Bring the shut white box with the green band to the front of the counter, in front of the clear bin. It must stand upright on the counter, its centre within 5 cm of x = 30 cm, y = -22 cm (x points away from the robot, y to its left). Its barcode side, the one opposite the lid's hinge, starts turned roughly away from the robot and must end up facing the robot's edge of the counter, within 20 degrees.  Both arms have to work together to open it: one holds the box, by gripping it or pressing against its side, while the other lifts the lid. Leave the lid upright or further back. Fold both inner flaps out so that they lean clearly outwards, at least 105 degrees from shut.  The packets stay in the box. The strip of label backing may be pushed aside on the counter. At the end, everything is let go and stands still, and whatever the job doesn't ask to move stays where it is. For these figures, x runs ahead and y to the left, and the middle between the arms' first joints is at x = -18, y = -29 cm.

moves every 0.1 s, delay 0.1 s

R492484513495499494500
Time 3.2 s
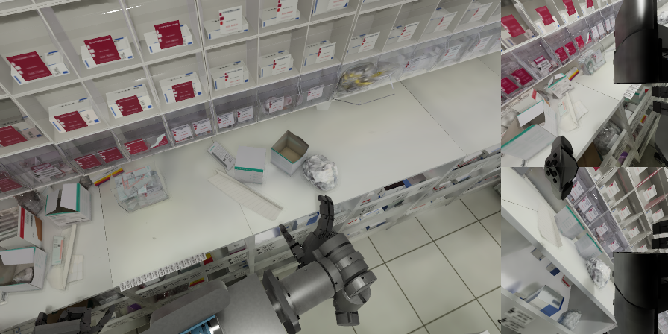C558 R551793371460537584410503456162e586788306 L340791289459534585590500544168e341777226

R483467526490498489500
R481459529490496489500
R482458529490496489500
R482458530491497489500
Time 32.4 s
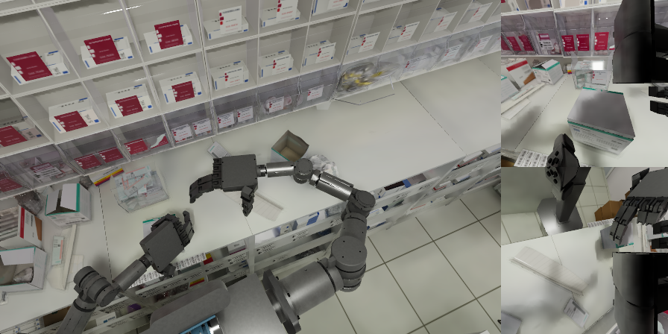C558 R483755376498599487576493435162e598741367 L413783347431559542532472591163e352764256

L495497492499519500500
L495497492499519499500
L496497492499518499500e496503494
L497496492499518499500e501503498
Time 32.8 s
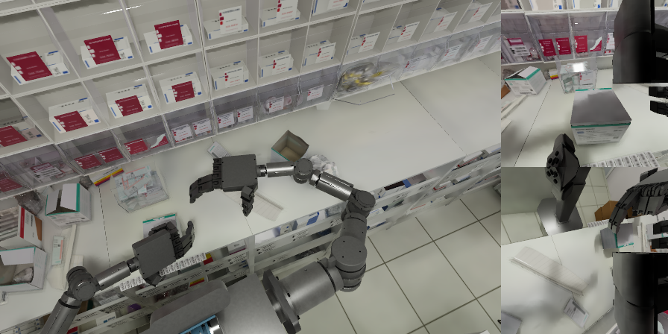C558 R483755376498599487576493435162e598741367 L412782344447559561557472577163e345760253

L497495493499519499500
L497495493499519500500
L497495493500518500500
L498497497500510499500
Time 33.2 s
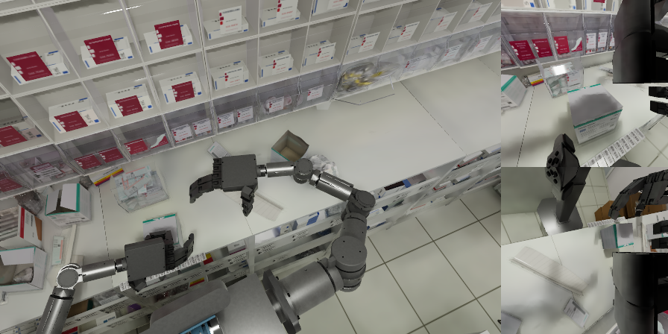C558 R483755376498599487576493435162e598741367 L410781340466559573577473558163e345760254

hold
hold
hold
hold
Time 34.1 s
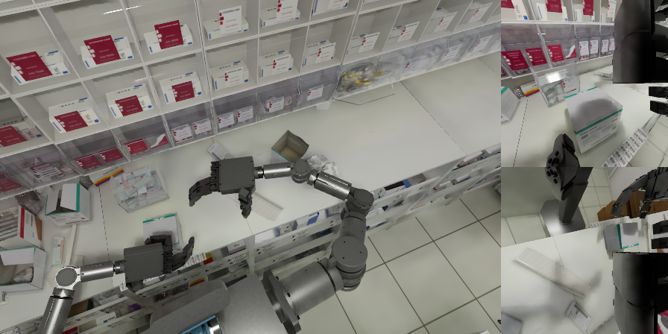C558 R482759375504599486575488435162e596740368 L410784342468548582581468550163e346763252

R497508499501501496500e491508502 L499510501506501502500
R497508499501500497500 L499510501506501502500
R496510499500500496500 L499512503509502503500
R496512499500500495500 L499515503509502504500
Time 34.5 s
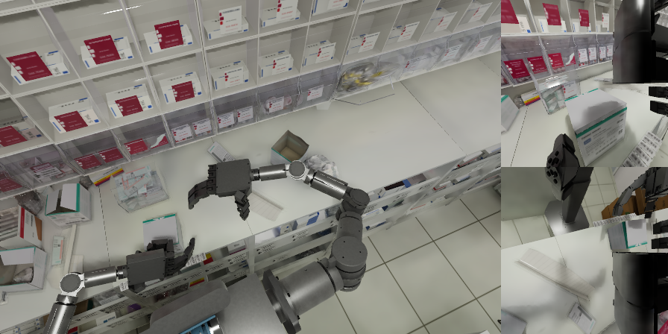C558 R481764374510598486574483435162e593742369 L410788343468535588583466544163e346767248

R497507499500500497500 L499511502506501502500
R497508499500500497500e491507501 L499511501506501502500
R497511499500500496500e489507502 L499513503509502503500
R495512499501500495500 L498514503510502503500
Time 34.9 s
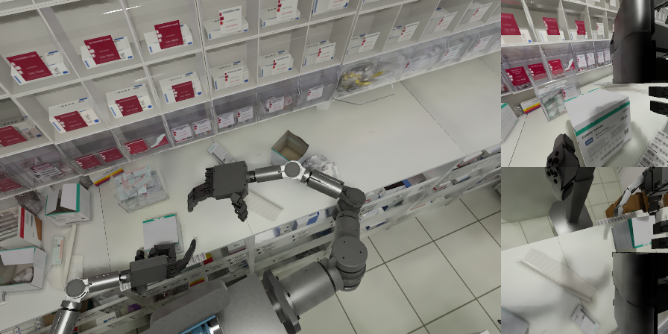C558 R479768374516598487572479434162e590742370 L409793344469522593586464537163e348771244

R497508499501500496500 L499510502506501502500
R497507499500500497500 L499511502505501502500
R496510499500501496500e489507501 L499513503509502503500
R496512498500500495500e487508501 L499515503510502503500
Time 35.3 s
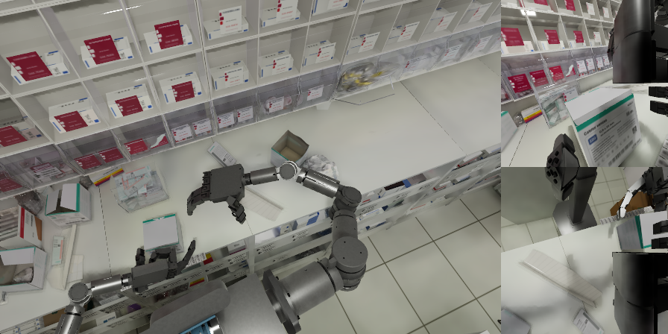C558 R478772374522597487570475434162e586742371 L408797346471509595588464530163e350774241

R497508499 L499511501506501502500
R497507499500500497500 L499510502503500501500
R496510499500501496500 L499512504504501501500
R496511499501500496500e488506501 L499514505504501501500
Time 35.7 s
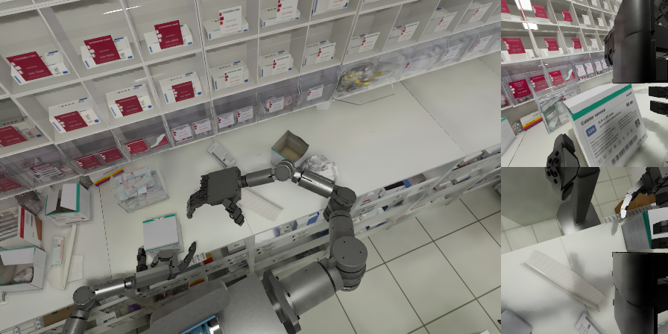C558 R477776373527595486569470434162e582744372 L408802347472499596590464526163e353777239

R497509499501500496500e488509499 L499511504
R495509497500500497500 L499511504501500501460
R495511498500500497500 L499512505500500501460
R496509498500500497500 L499510504499500500472
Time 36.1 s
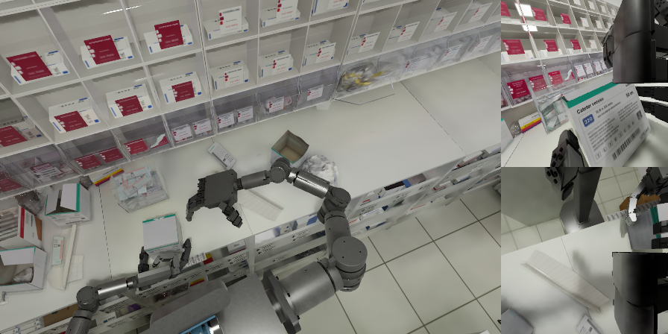C558 R475780373532594487567467433162e578745372 L407806350472496596590464525124e355778240

R496507498 L499505502500500499483
R495508498e490514496 L500502500500500499490
R497505498e491515496 L500502499499500500495
R496504497 L500502500499500500495
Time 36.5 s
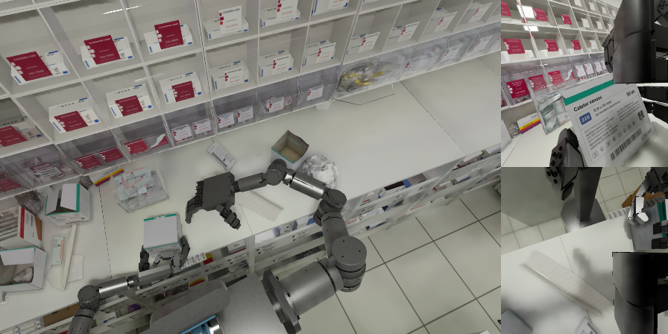C558 R474784372534593487567466433162e575748371 L407807350473496596590464524114e356778241

R495505498 L500501500499500500495
R496504498 L500501499499500500505
R497505498
R497505498e492511496
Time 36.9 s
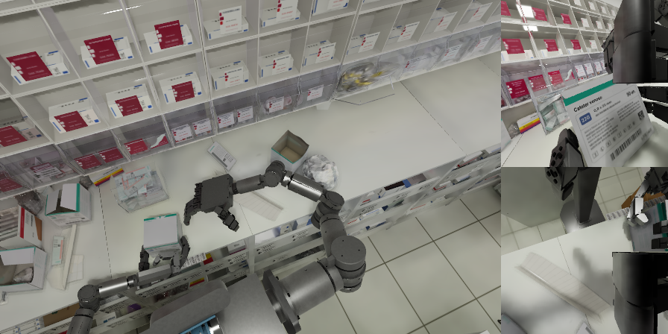C558 R472785371534593487567467433162e574750370 L407807351473496596590464524114e356778241

R496505498e491513495
R496503498
R498503499
R498503499 L501502500499498500500
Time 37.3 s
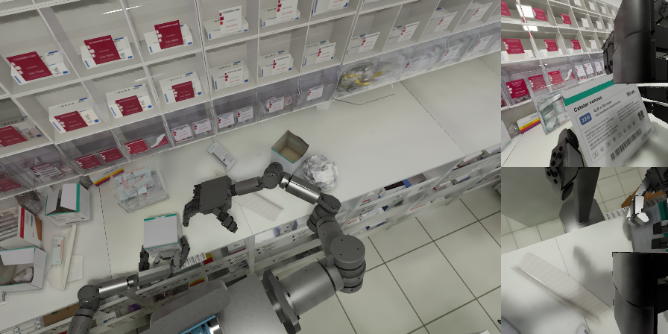C558 R471787370534593487567466433162e571753369 L407807350473496596590464524114e356778241

R497503498 Le505504496
R498503499e494508496 L501502499
R498503499e493509496
R497502498 L501501499500498500500
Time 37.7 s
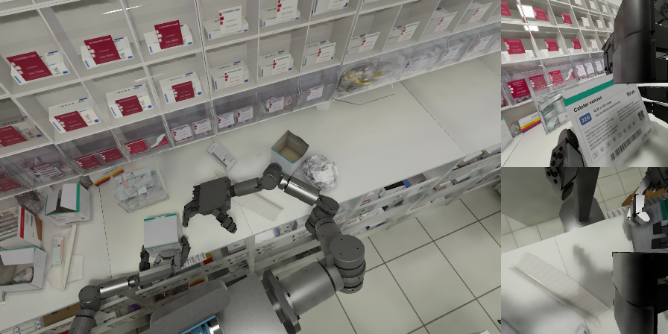C558 R470788370534593488567467433162e570755368 L408807351472496596590464525113e357779240

R498502499 L501501499500496500500
R499502499 L501502498499497499500
R499502499 L502502498499497499500
R499502499 L501502499499497500500
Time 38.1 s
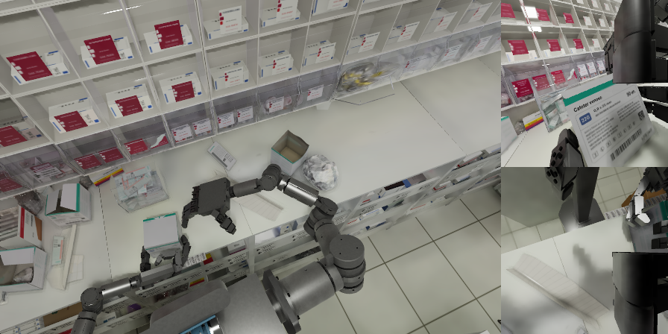C558 R469789370534593487567467433162e569757367 L408807350467496594588464530113e358780238

R498502499e494507496 L502502499499498500500
R498502500e493508496 L502501499500497500500
R498501499 L501501499500497500500
L501502499
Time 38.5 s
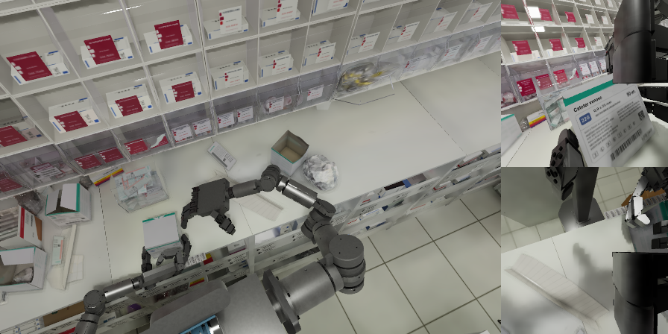C558 R468790369534593487567467433162e568758366 L408807350463495593587464533113e359781237

R499501499 L501502499499498499500
R499502499 L502502499499497499500
R499502499 L502502498499497500500
R499502500 L502501498499497500500
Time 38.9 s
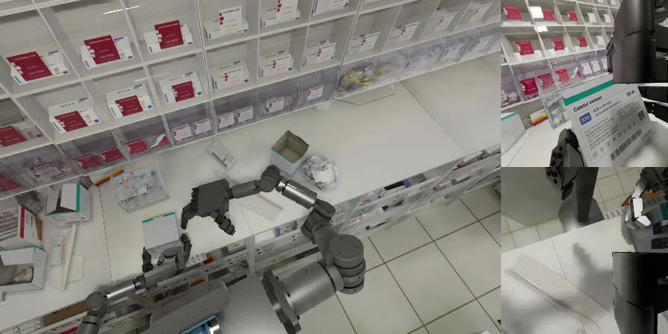C558 R468790369534593487567467433162e568759366 L409807350460496591586464536113e360782236

R499501500e495506497 L501501499
Re495505497
hold
hold
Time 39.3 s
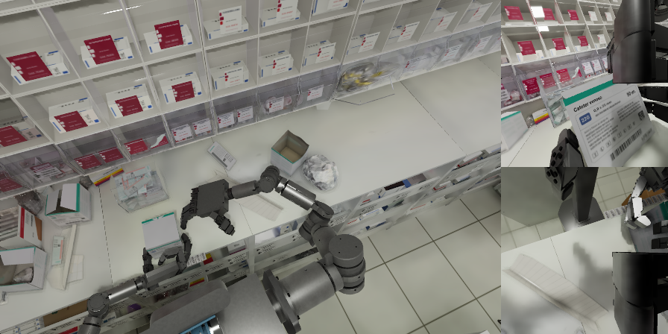C558 R468791369534593488567467433162e567760365 L409807350458496591585464537113e360782235

hold
hold
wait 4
R499500499
R498501499
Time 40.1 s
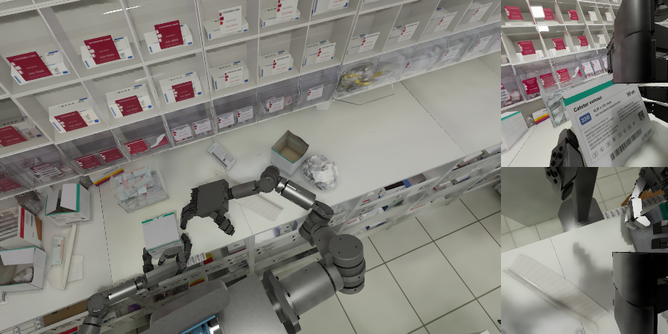C558 R468791369534593487567467433162e567760365 L409807350458496591585464537113e360782235

R498500499
R498500499
R498500499
R498500499
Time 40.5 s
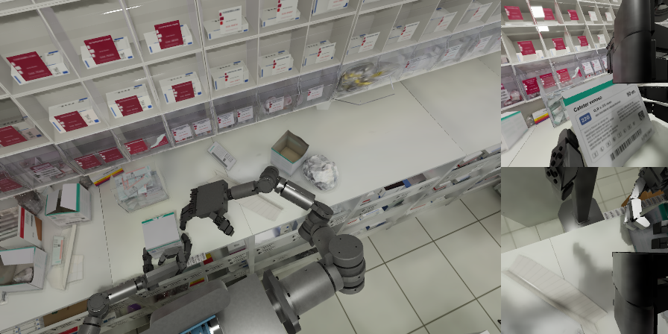C558 R467791368534593487567467433162e566760365 L409807350458496591585464537113e360782235

R498500499
R498500499e494504497
R498500500e493504497
R497500499
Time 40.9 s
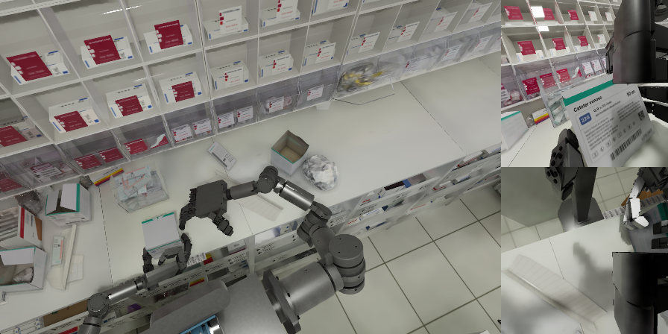C558 R466791368534593487567467433162e565761365 L409807350458496591585464537113e360782235

R497500499
R498500499
R498500499
R498500499
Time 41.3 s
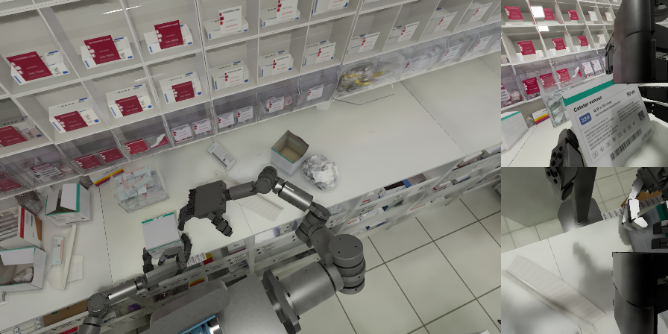C558 R465791368534593487567467433162e564761364 L409807350458496591585464537113e360782235

R498500499
R498500499
R498500499e494504497
R498500499e493504496
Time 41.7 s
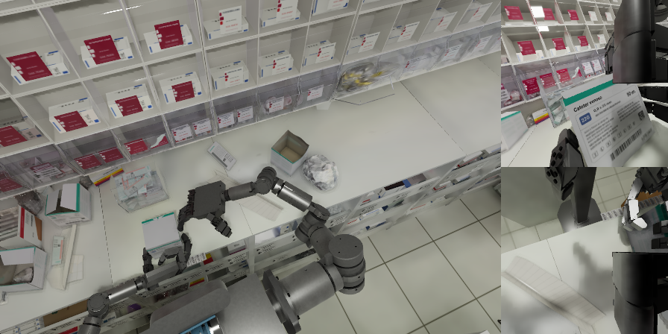C558 R465791368534593488567467433162e563761364 L409807350458496591585464537113e360782235

R497499498
R500500500 L501502499
R500500500
hold
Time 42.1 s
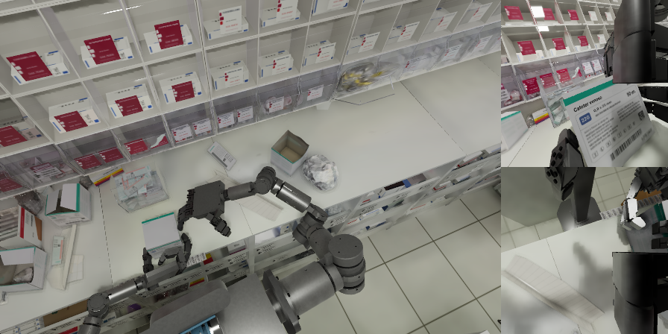C558 R464791368534593488567467433162e562762363 L409807350458496591585464537113e360782235

hold
R498500499
R496500498
R497494500500500506500
R498488503500500511500
R497488507499500513500
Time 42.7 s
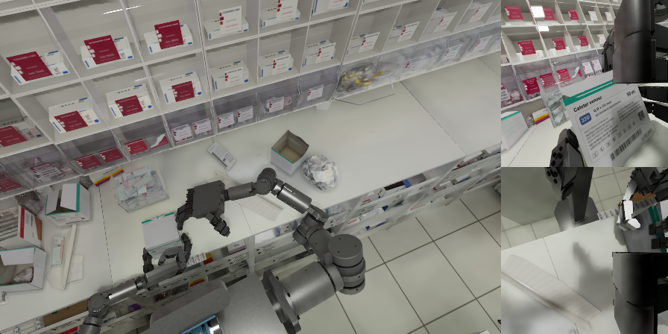C558 R463789368526596488569473433161e563765362 L409807350458496591585464537113e360782235

R495489511499500513500
R494493511498500511500
R493496511499500509500
R493498511499501508500
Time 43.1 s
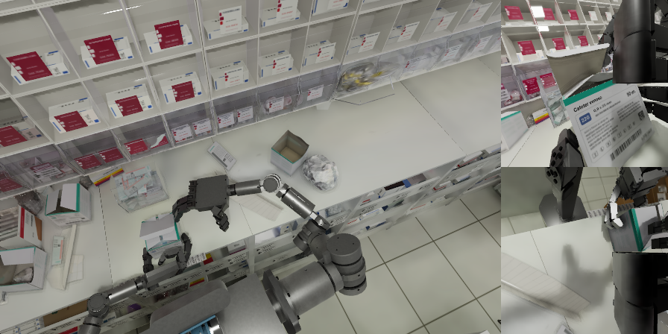C558 R461785373509599488573485434161e564770358 L409807350458496591585464538113e360782235

R495499507499501505500
R495500507499500505500
R494501510500500506500
R493502511499500506500
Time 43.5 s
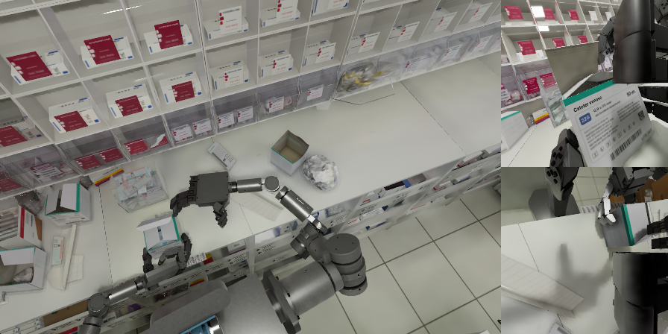C558 R458785378500599487574491433161e562773355 L409807350458496591585464538113e360782235

R493502511499500506500
R495501507499500504500
R496500507
R495499510
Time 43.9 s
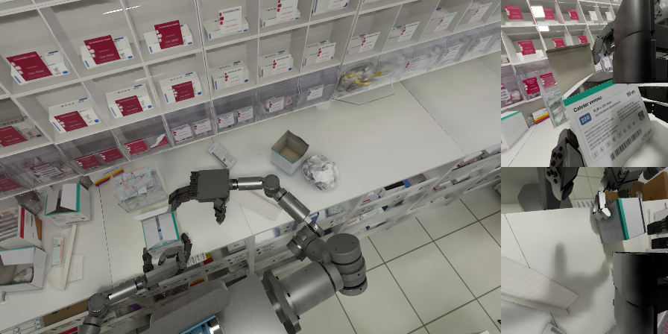C558 R456786382494599486574495433161e559773354 L409807350458496591585464538113e360782235

R494498512
R494498513
R496499509
R496501508
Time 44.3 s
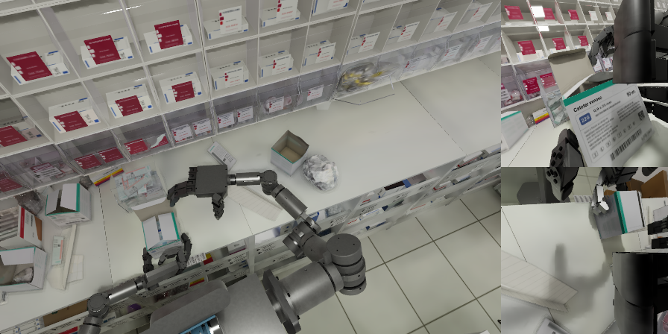C558 R454785387495599487574495433161e555770356 L409807350458496591585464538113e360782235

R496503510
R496502511
R496502510
R496502508
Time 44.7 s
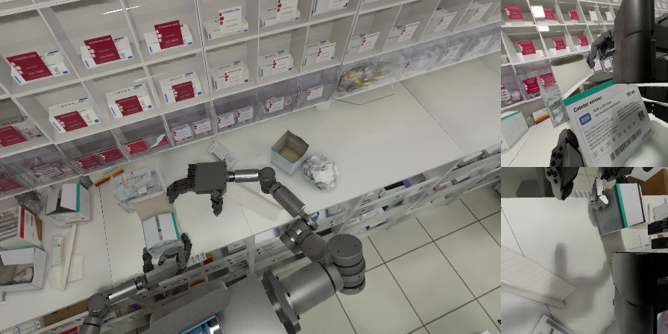C558 R453787391495599487574495433161e553767358 L409807350458496591585464538113e360782235

R497501505
R509486502500500498500
R520473500500500496500
R514482502
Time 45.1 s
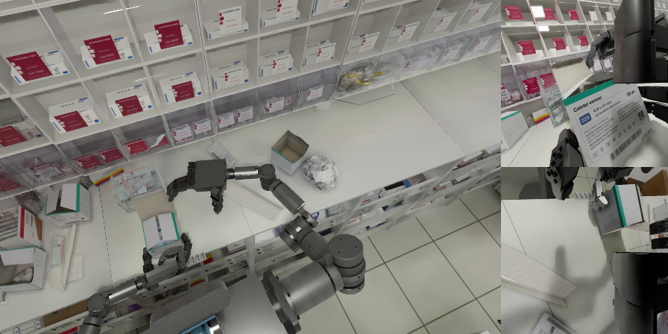C558 R456781392497599485574492433162e553765360 L409807350458496591585464538113e360782235

R504497502
hold
hold
hold
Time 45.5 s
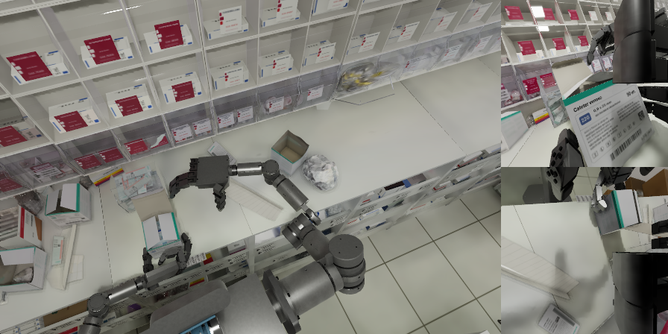C558 R457779392498599486574493433162e556765361 L409807350458496591585464538113e360782235

hold
R501501494
R502503488
R503504486
R503504487500501500500
R503504487
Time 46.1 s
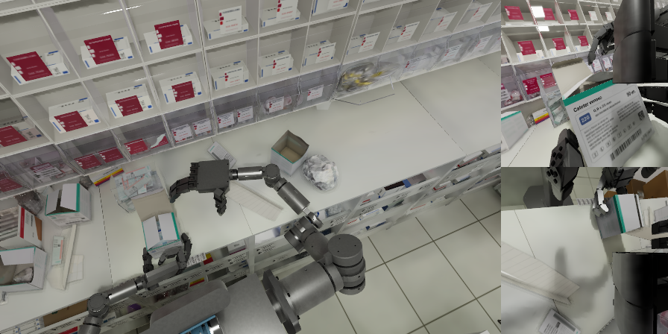C558 R458781387498599486574492433162e558768359 L409807350458496591585464538113e360782235

R503504487500501500500
R503503489
R501504489
R499505488
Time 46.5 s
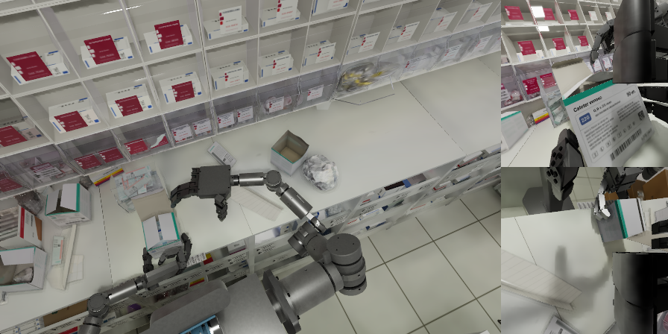C558 R459782382497599486573492432162e561772356 L409807350458496591585464538113e360782235

R499506487
R499506487
R499506487
R498506487
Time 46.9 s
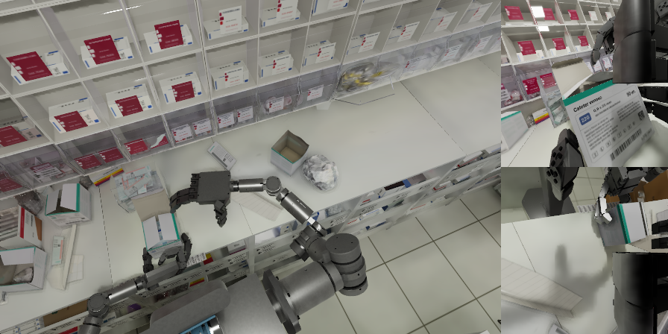C558 R458785376498599486573492432162e563774353 L409807350458496591585464538113e360782235

R499504491
R497504492
R495505490
R494506489
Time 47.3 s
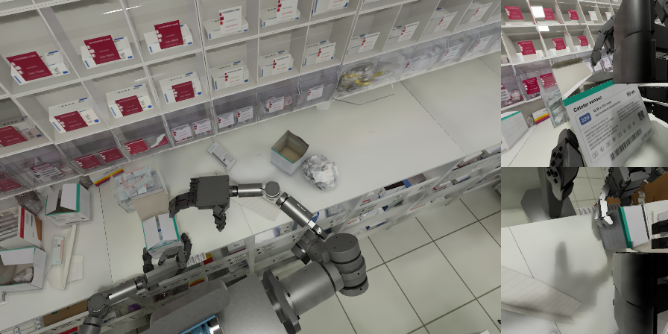C558 R457787372498599486573492432162e563776351 L409807350458496591585464538113e360782235

R494506489
R496504492
R496504492
R494506491500499500500
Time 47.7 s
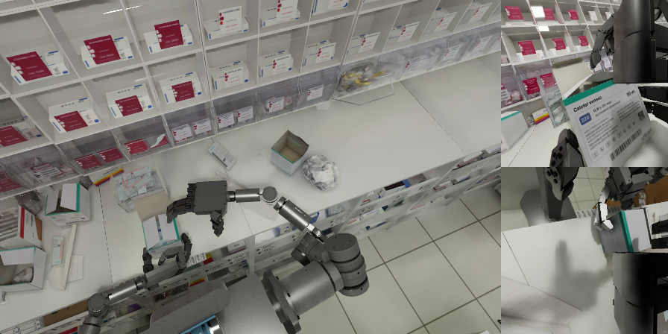C558 R455789369498599486573492432162e562778348 L409807350458496591585464538113e360782235

R493507489
R493506488
R496504492e501500499
R497506495e501500499
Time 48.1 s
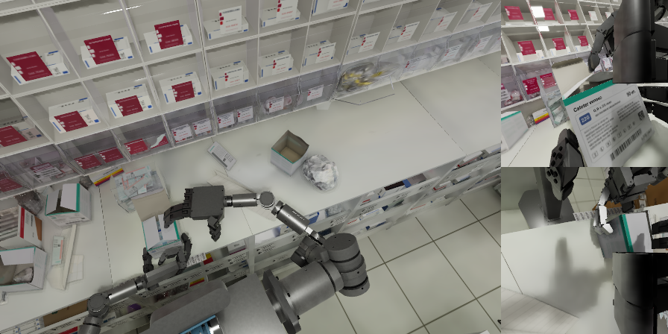C558 R452791364498599486574492433162e561779346 L409807350458496591585464538113e360782235

R496510496
R494512494
R493512493
R495509494
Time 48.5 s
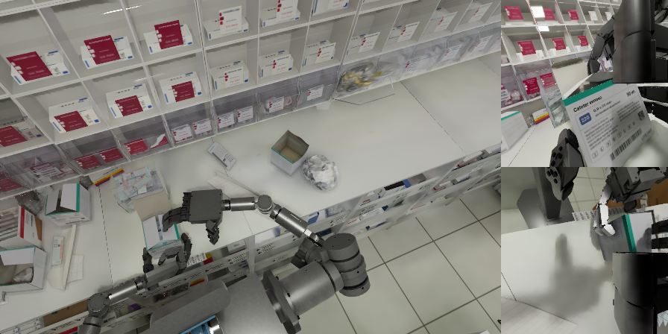C558 R450796362498599487574493433162e560780344 L409807350458496591585464538113e360782235

R496510496
R496512498
R497509498
R495503497
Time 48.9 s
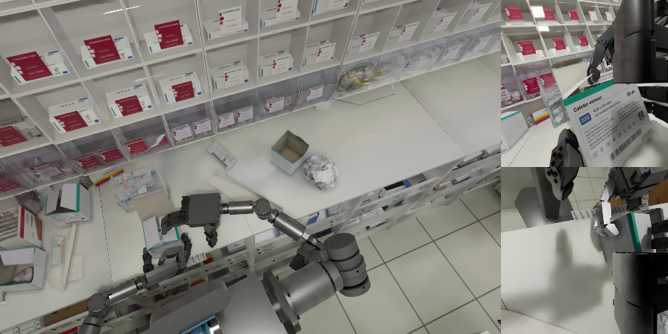C558 R448800361498599487574492433162e558781342 L409807350458496591585464538113e360782235

R491501497
R489495497500499499500
R489488497500499498500
R489486498501500498500
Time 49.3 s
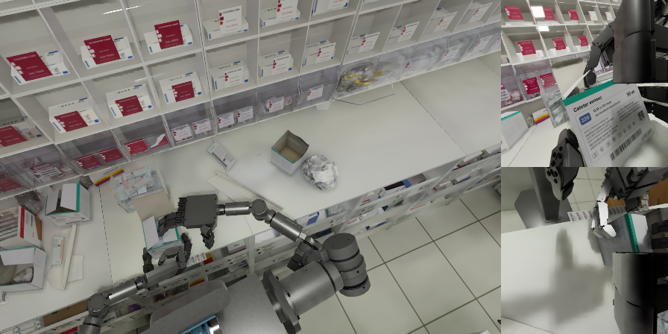C558 R444798360500599485574490433162e555780343 L409807350458496591585464538113e360782235

R489487499501500498500
R484485498501500497500
R480484497501500496500
R482489498501500496500
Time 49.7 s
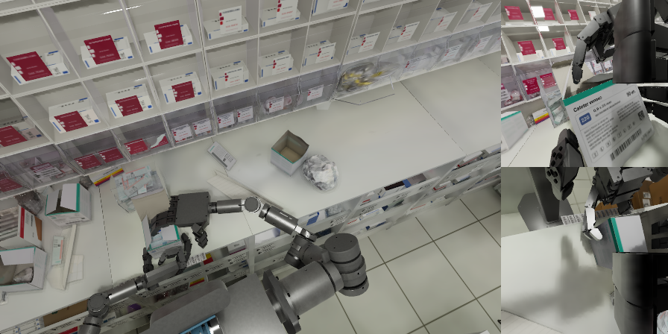C558 R438792359504599486573487433162e551774348 L409807350458496591585464538113e360782235

R485495499
R486497499500500498500
R486497498500499497500e488486507
R492498499
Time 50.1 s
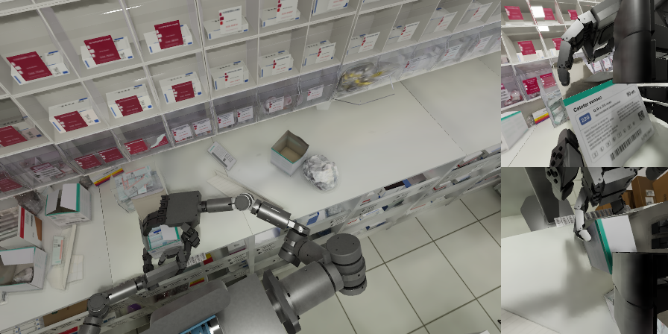C558 R432790358508599486573484433162e545769351 L409807350458496591585464538113e360782235

R492499499
R488500498500500499500
R486500498
R490500499
